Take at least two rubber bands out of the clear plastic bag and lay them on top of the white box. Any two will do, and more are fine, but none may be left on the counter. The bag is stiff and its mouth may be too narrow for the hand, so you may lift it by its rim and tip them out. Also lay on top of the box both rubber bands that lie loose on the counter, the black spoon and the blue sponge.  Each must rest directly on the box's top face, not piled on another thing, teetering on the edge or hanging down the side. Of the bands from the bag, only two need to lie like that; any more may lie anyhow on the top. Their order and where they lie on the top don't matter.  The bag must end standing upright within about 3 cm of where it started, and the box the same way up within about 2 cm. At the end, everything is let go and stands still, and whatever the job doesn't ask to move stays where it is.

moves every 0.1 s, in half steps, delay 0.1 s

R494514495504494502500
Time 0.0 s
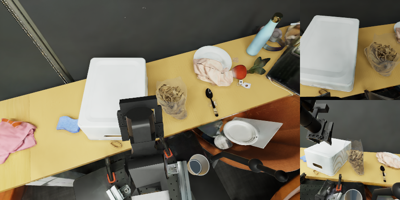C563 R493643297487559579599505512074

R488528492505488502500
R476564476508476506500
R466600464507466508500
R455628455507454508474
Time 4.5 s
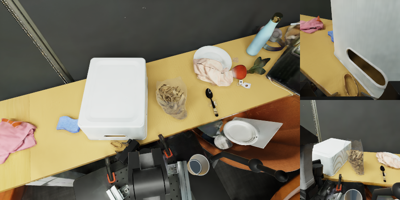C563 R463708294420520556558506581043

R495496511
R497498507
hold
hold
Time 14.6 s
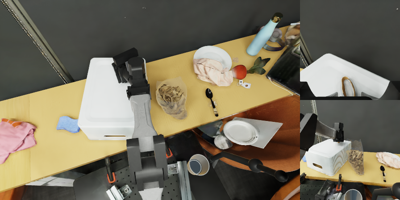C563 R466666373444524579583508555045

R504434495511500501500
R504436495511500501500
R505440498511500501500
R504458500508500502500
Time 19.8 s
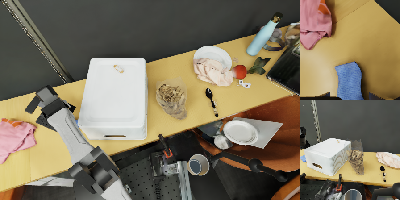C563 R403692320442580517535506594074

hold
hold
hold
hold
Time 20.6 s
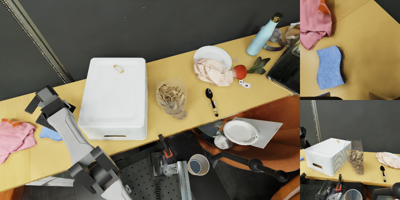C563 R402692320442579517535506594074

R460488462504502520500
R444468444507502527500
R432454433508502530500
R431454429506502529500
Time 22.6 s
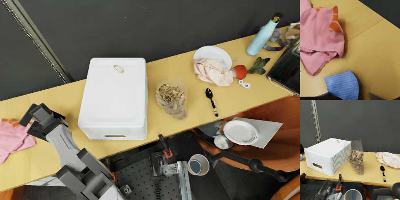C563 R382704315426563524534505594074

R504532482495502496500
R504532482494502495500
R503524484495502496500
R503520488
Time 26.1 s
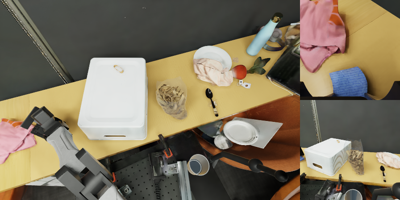C563 R383708313428565524535505593049

R498484499500500500508
R498470499
R496454500
R494440504
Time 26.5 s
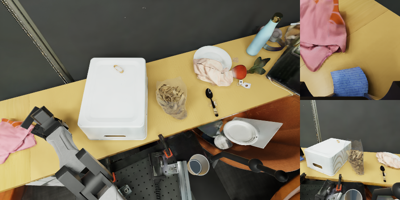C563 R384708312429567522535507593048

R491432509506500505500
R487424514509500509500
R485422517511500509500
R485420519513502510500
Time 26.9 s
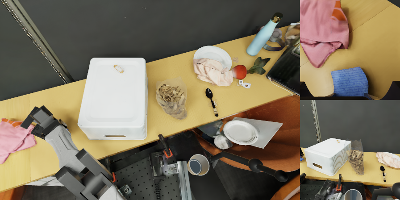C563 R385708310431570519535510593048

R484422521515502511500
R484424521514502508500
R486424522516502509500
R483426523516500509500
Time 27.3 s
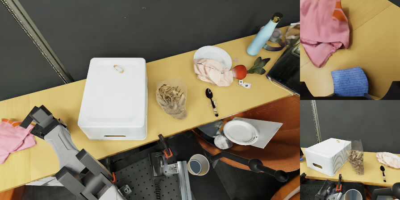C563 R385707310431570518535511593048

R486432522516500509500
R484430521516500509500
R487438518514502508500
R491444516512502508500
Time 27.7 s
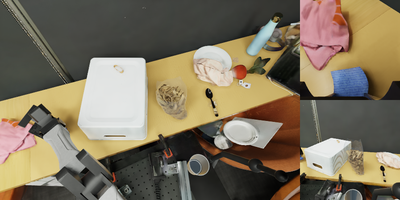C563 R384705311430569519535510593048

R493450515510502507500
R495460511509500504500
R497476507505500502500
R501494503
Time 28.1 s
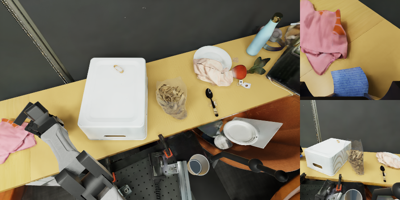C563 R382698313428566523536507593048

R503508499
R503510497
R503510497
R503510497
R503510497
R502510496
R502510496
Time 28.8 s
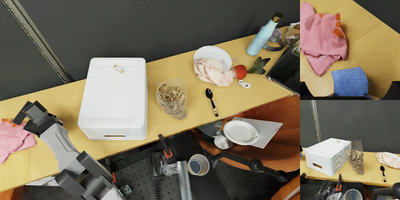C563 R382697313428565523536506593048

R502510496
R502510496
R505496502500504500500
R510482507502508501500
R520450518503516503500
R527414528506524507500
R535372543509532513500
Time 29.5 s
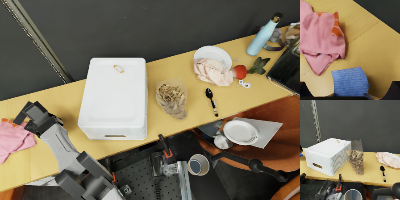C563 R383695314429565526538505592048

R543352550511540514500
R557350559510546516500
R562358566509550515500
R562360570509550515500
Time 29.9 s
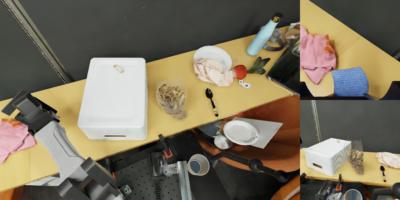C563 R388674319430558541551501586048

R562354572512552517500
R571352575513552519500
R583352573515552520500
R603374582513550519500
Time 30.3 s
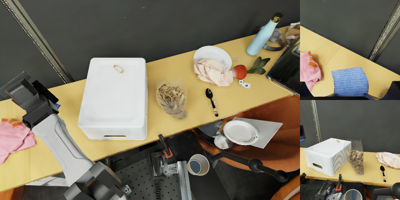C563 R396656328438552559569500572048

R618394587513550519500
R629428592510548518500
R632450596506548516500
R630480595505546513500
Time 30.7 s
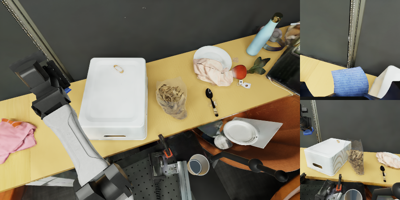C563 R413641342451543576584501554048

R626500595503542512500
R614530587504538511500
R607566580502536510500
R588590562498530505500
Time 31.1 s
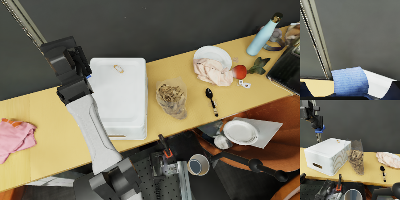C563 R432639358466534588594504535048

R575588548496526505500
R558562537498522504500
R547556532498518504500
R532560521493512501500
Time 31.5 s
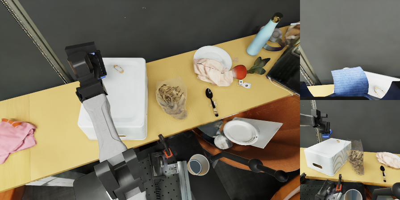C563 R443649365476531592597505524048

R523572513485510500500
R517578510481506498500
R514584508478506496500
R512578512482506496500
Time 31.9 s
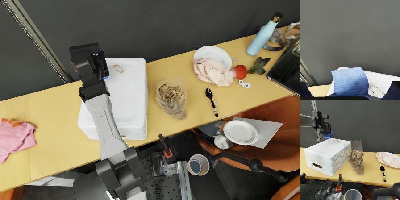C563 R445652365478534592598505521048

R510564516486506498500
R510544516491506500500
R510532516495506502500
R510530516495504502500
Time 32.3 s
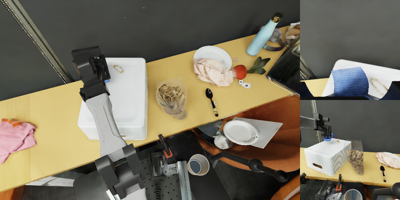C563 R445658365479539590598504521048

R510530516495504502500
R509530515495504502500
R509530515495504502500
R508530512495504502500
R506524507495504502500
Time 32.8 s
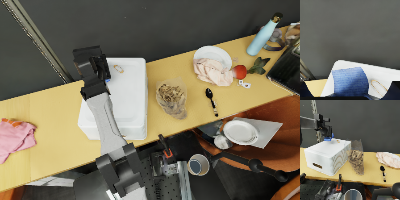C563 R446659366480539590598504520048

R501512503
hold
R498492499
R498496499
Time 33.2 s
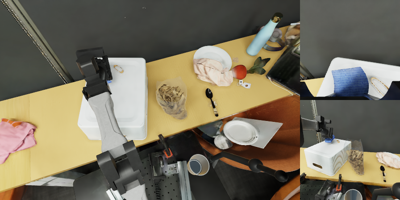C563 R446662367481541589598505518048

hold
R501498498500500500527
R501498498500500500527
R500498500501500498515
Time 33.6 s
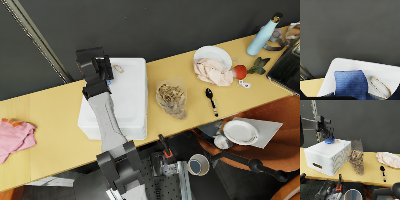C563 R446662367481541589598505518068

hold
hold
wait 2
R500486496
R501472494
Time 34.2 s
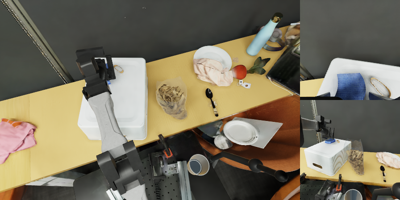C563 R447662367482541589598505518074

R502452490
R502432490
R502428492505498502500
R502428492505498502500
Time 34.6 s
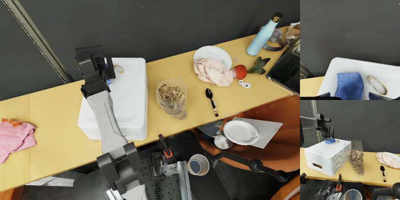C563 R447659365482543588598504517074

R500434491507498503500
R499442493507498503500
R500454491
R500450491505498502500
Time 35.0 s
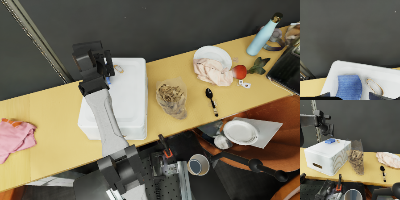C563 R448654365482543588598504517074

R499456493505498502500
R498462495505498502500
R498468495
R498470495
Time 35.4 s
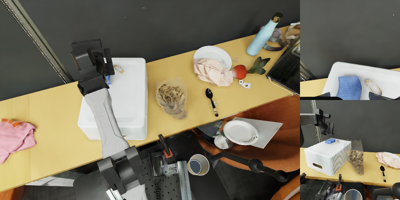C563 R448652365482543589598505517074

R498470495
R498472495
R498472495
R498474495
R498474495
R498476495
R497484497
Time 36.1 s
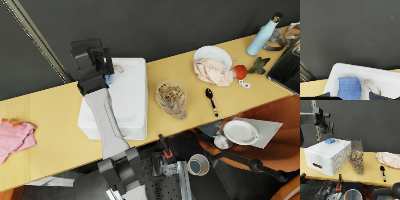C563 R448649364482541589598505517074

R499496497
R498504499
R498508499
R498508499
